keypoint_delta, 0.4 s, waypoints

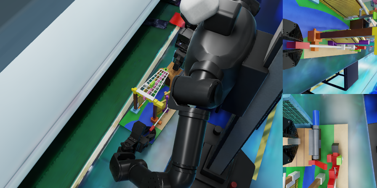R 189 1153 945, -10 99 6, -57 0 -82, 12. L 52 1219 617, 50 51 70, 82 -1 -58, 13. Camera 1265, 0 83 56, 100 0 0

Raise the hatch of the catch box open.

R529499480456490516469490536 L500499501497500502505500496
